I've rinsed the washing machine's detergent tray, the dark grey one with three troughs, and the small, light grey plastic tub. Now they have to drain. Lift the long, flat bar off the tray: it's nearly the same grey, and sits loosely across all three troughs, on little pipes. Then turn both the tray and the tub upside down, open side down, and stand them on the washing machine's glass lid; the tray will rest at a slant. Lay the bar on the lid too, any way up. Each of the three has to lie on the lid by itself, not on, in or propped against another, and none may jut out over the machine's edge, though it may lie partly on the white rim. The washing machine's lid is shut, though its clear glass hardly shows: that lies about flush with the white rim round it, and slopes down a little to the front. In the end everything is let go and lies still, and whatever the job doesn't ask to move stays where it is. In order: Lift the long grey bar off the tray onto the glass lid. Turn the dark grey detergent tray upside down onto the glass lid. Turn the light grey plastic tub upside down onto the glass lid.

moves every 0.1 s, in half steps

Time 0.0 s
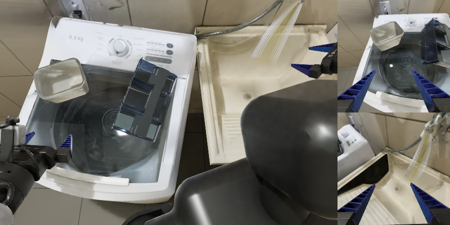C566 R614643368445557561574500567104e666614264 L420645299505557582600501494104e444611185

L513484506492500503460
L528466510484502506460
L562462523476506511472
L586470533470506513491
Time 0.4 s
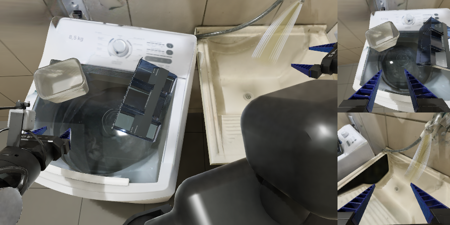C566 R614643368445557561574500567104e666614264 L428640303502568574600504493064e439601191

L611480541466508514500
L616486544465508515500
L620490545464508517500
L619492547465508515500
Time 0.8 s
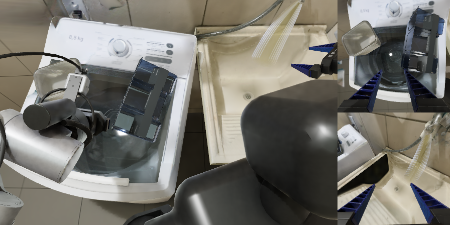C566 R614643368445557561574500567104e666614264 L452638311498585553599511487063e432581216

L617494546468508514500
L613496547468506514500
L611498546468506514500
L609500550468506514500
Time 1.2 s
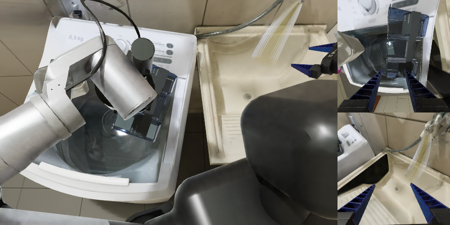C566 R614643368445557561574500567104e666614264 L476638320491595531596516479063e440565252

L596502544468504512500
L584502538471502511500
L553502528479502508500
L532504521487502505500
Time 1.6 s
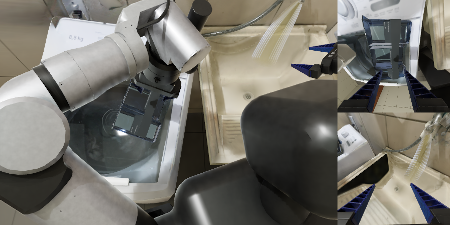C566 R614643368445557561574500567104e666614264 L491639326484598513594519473063e458561274

L511502509492500503500
L503502503
hold
hold
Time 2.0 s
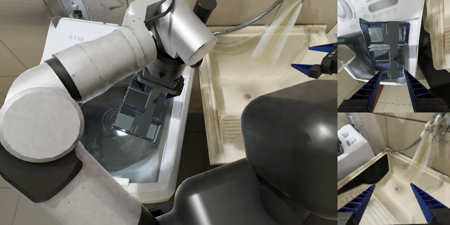C566 R614643368445557561574500567104e666614264 L492639327483598511594519473063e461562277

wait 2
L495526502501500503500
L493552506502502505500
L489572504
L487576505
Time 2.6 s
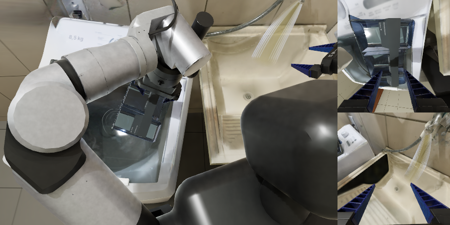C566 R614643368445557561574500567104e666614264 L490650329481597512594522472063e460564279

L488562503
L492546503
L497522503
L500508500
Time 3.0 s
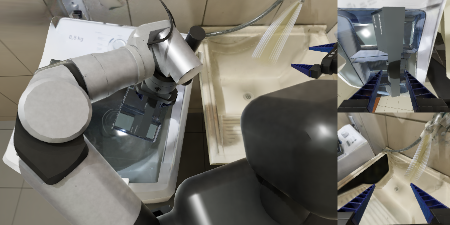C566 R614643368445557561574500567104e666614264 L488657329481597511594522472063e460568281

hold
hold
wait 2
L500500500500500500460
L500500500500500500460
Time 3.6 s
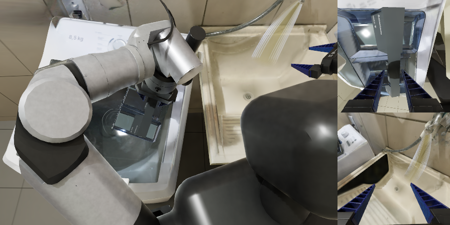C566 R614643368445557561574500567104e666614264 L488657330481597512594522472041e460568281

L500500500500500500460
L500500500500500500468
L500500500500500500468
L500500500500500500468
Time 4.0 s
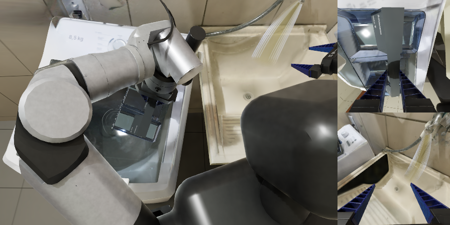C566 R614643368445557561574500567104e666614264 L488657330481597512594522472033e460567280

L509478493
L516456487
L504430480503486493490
L485420474506472485490
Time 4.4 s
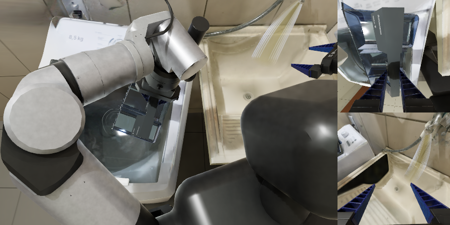C566 R614643368445557561574500567104e666614264 L489648326484598511596518479033e457564275

L434430467509454475490
L393448460508442471490
L368466458506436470490
L370476457507438468490
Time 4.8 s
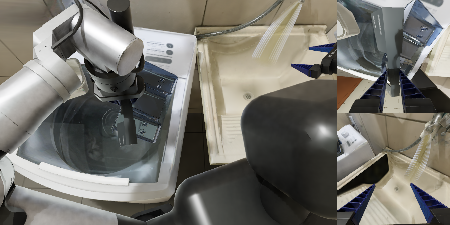C566 R614643368445557561574500567104e666614264 L468638318500599514598497520033e441566254

L365486459507438468490
L364494463506438470490
L365508465506440470490
L365516465507438468490
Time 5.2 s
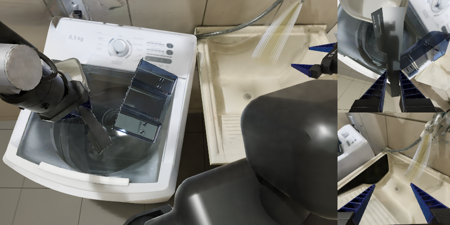C566 R614643368445557561574500567104e666614264 L444637312512597521581478554033e432573236

L369538470507438468490
L371556475506438470490
L402584484504448476490
L431600492504458480490
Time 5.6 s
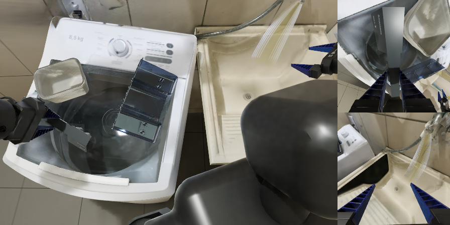C566 R614643368445557561574500567104e666614264 L419650308522591535543459580033e429580228

L468592497501478487490
L486580498498488495490
L500556504
L502546501
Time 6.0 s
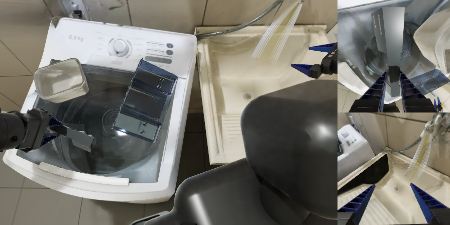C566 R614643368445557561574500567104e666614264 L416664309523590537535457584033e428582230

L502522501
L501508498
hold
hold
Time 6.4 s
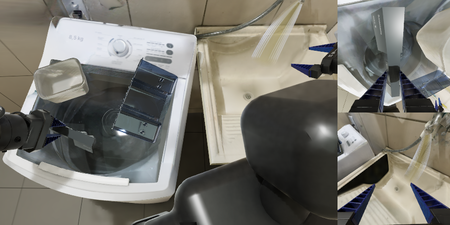C566 R614643368445557561574500567104e666614264 L417666309523590536535458584033e428582231

L500500500500502500530
L500500500500502500530
L501500498500500500526
L501500498500500500507
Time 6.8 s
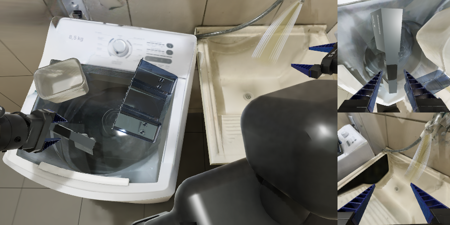C566 R614643368445557561574500567104e666614264 L417666309523590536535458583061e428582230

hold
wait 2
L493476491
L486452481
L485412474503508508500
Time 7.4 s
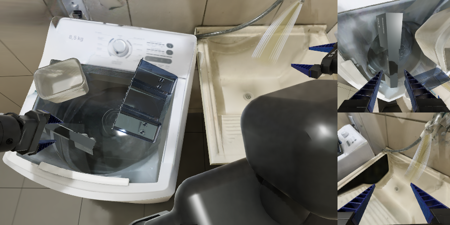C566 R614643368445557561574500567104e666614264 L415660305523591535537459583061e428582228

L488384468503516514500
L529374489506538527500
L565380506507556540500
L606408531506568546500
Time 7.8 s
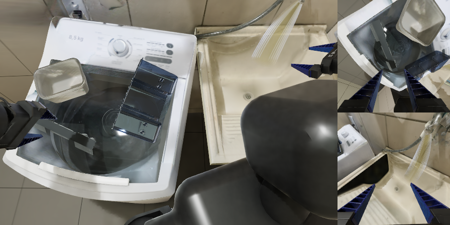C566 R614643368445557561574500567104e666614264 L422637303512594532567469567061e430579223

L622436544507570549500
L635464552505572550500
L634478554505570550500
L633494560505568548500
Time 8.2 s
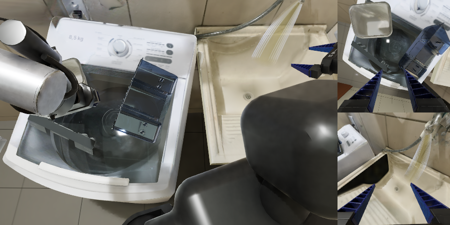C566 R614643368445557561574500567104e666614264 L448630314494594534597498524061e432572233

L630502563503568547500
L615514556502562545500
L600518552504556541500
L565522537503542529500
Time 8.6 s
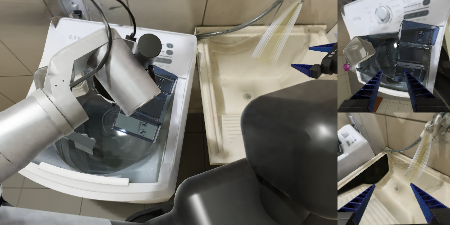C566 R614643368445557561574500567104e666614264 L468632325482590540596525487061e440564249

L538520527502530520500
L514512513500514511500
L506508501498506504500
hold
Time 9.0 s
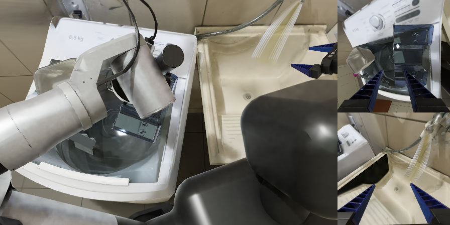C566 R614643368445557561574500567104e666614264 L473635328479588544591534474061e443562255

hold
hold
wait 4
L498516506500498500487
L495532511500498500487
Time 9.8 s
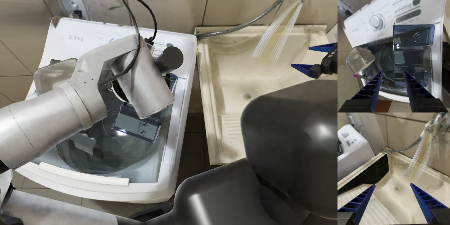C566 R614643368445557561574500567104e666614264 L472637329479587544591534475053e443563256

L490556518498498499492
L487568525
L488564523
L489554521
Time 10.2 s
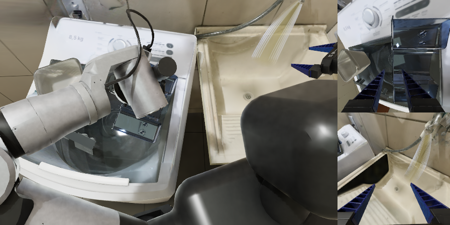C566 R614643368445557561574500567104e666614264 L470649334479588544591534475049e443566261

L490538518
L492530514
L496514509
L499506502
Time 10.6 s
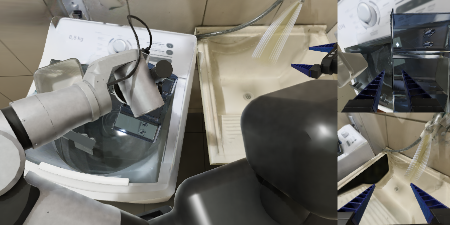C566 R614643368445557561574500567104e666614264 L469654336479588543591534475049e443568263

hold
hold
R500500500500500500460 L500500500500500500460
R500500500500500500460 L500500500500500500460
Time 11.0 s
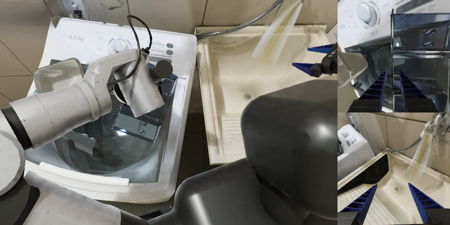C566 R614643368445557561574500567082e666614264 L469654336479588543591534475026e443568263

R500500500500500500460 L500500500500500500465
R500500500500500500470 L500500500500500500484
R500500500500500500482 L500500500500500500493
R500500500500500500493 L500500500500500500493
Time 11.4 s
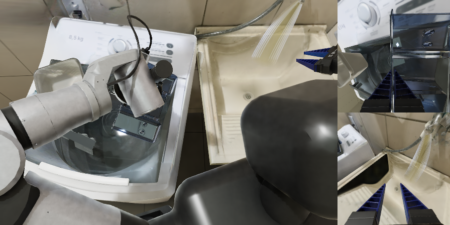C566 R614643368445557561574500567043e666614264 L469654336479588543591534475008e443568263

L500500500500500500493
hold
hold
R487488494492492509500 L499472497
R474474491483484519500 L499444493
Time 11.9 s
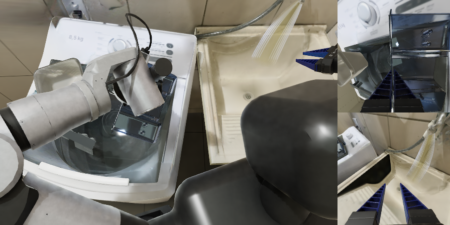C566 R612642367440557556571506570043e666613267 L469651335479588542591533475007e443567262

R442468483473474532500 L503400493500500489494
R412470473467466540500 L513374490500498476494
R392476466461464544500 L538366493498494455494
R385480463459462545500 L561374489493494440494
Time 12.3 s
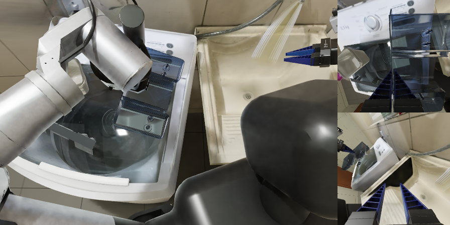C566 R592635361414544525545543578043e665612282 L475629331501593537596509475007e441564253

R380486459460460546500 L574394495493494431494
R379488458460462546500 L582416496492494427494
R375490457459462543500 L583442495491494426494
R373486456461460544500 L582456496490494428494
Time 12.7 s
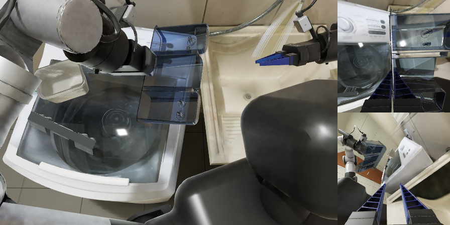C566 R567632352402515490504573569043e657618300 L493614329547583531588457480007e438567251

R371486455460460546500 L569472497489494434494
R369482454460460546500 L557480499490494443494
R371480455461460544500 L538488499492496457494
R376480455463462545500 L525494498495498467494
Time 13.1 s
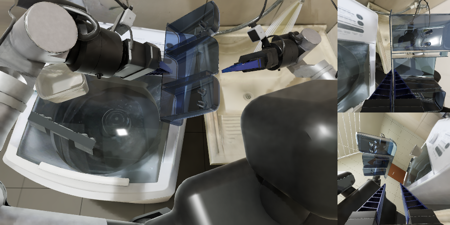C566 R541628342410477464462583541043e635639314 L504610328573562528567427486007e434572250

R391480459467466540500 L511496500498498484494
R405482463470470535500
R432482475478478525500 L502494501
R454484480484484517500 L502494501
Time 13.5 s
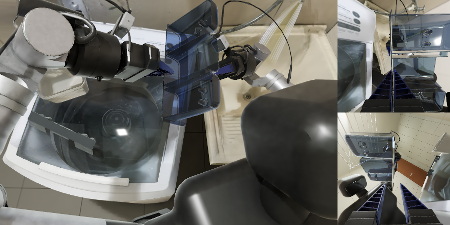C566 R524625335426450455438577516043e612649318 L504611328576559528564424488007e434574249

R480490491492494509500 L503494499
R493498497 L501496498
L500496500
hold
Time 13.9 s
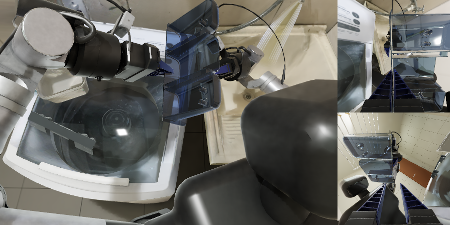C566 R522624334428447455436576513043e609650318 L504610328576559528564424487007e434574249

hold
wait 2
R483486488
R466474477
R455466468
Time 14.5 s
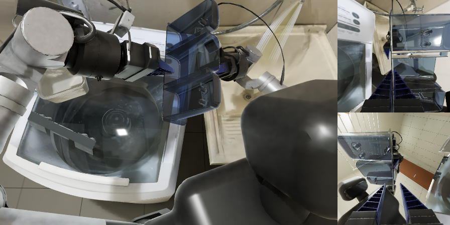C566 R518620332428447456436576513043e608651317 L504610328576559528564424487007e434574249

R450466465
R459472469
R469478476
R484490487
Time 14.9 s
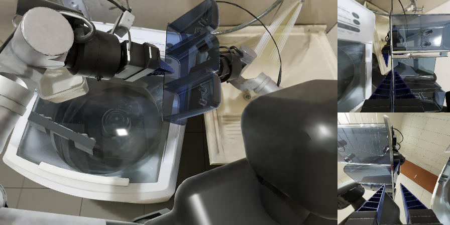C566 R511615327428447455436575513043e606652317 L504610328576559528564424487007e434574249

R494498493
hold
hold
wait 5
R500500500501500498460
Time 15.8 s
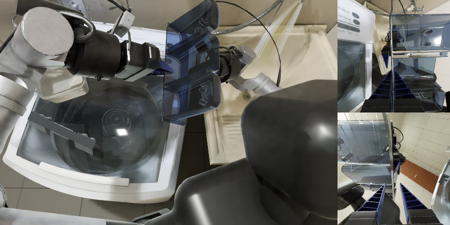C566 R510615327428447455436576513036e606652317 L504610328576559528564424487007e434574249

R500500500501500498460
R501500498500500500471
R501500498500500500490
R500502500500500500494
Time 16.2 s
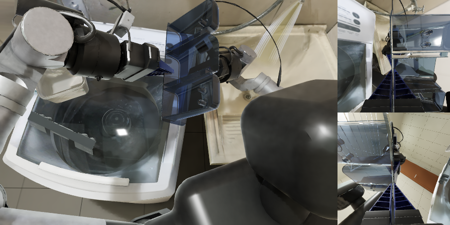C566 R510615327428447455436576513007e606652317 L504610328576559528564424487007e434574249

R500500500500500500494
R500500500500500500494
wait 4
L500500500500500500540
L500500500500500500540
L498504499500500500531
L498506499500500500511
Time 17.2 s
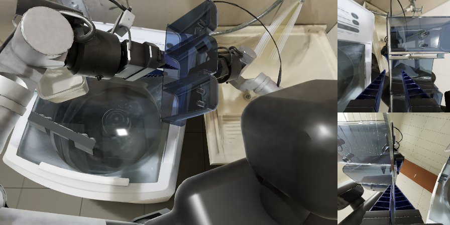C566 R510615326428448455436576513007e606652317 L505609328576558528563424487045e434574249

L496504498
L496502498
L498502499
hold
L481488494
L463472486
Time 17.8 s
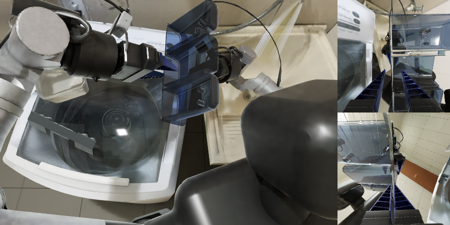C566 R510615327428447455436576513007e607652317 L502609327576559527563424487046e433574248

L429454482500496504500
L409446478500494509500
R513512506499502493494 L385472489502486516500
R525524509498502484494 L372502499502482520500
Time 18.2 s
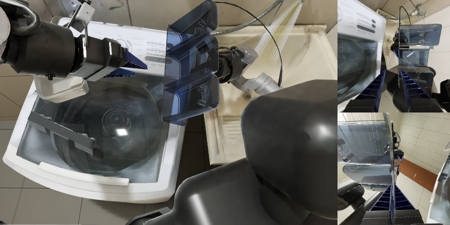C566 R511615327427448455437577513007e608652317 L485602324570564531569429490046e433573243

R514530502496508459494 L368524504499480522500
R498530490495510437494 L368532508499480522500
R491528476496510429494 L370538509499482523500
R486528472494510428494 L370542509499480523500
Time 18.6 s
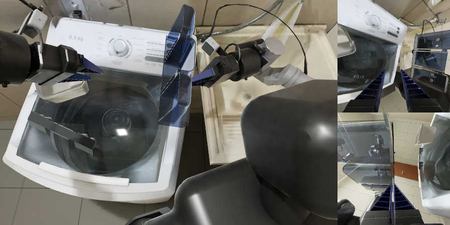C566 R511622327408485465481598510007e627639319 L455610325551576540582443502046e432574240

R485526469495508430494 L372546510499480522500
R485526469496508433494 L374548509499480522500
R485524474498508440494 L373552510499480523500
R484522476498506445494 L374552513499480523500
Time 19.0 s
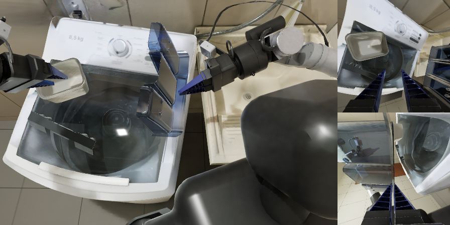C566 R508628322409528471528596503007e633613327 L428620327532583545590458513046e431575241

R485522480498508445494 L376556514499480523500
R486520483499508443494 L379556513499480523500
R485524480497508436494 L392552512499482522500
R481526483497508431494 L406546511499482522500
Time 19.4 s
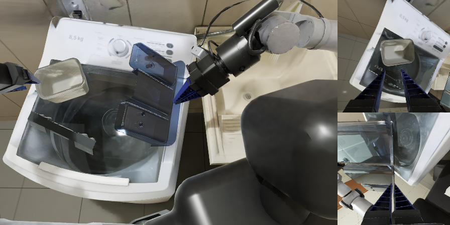C566 R505633317428564473567574495007e619593333 L405631330511587548593474526046e431577245

R479528484496510429494 L435536509499486517500
R477528488496512429494 L459528508499488513500
R481528489494512428494 L481516505499494506500
R481528489494512428494 L497508501
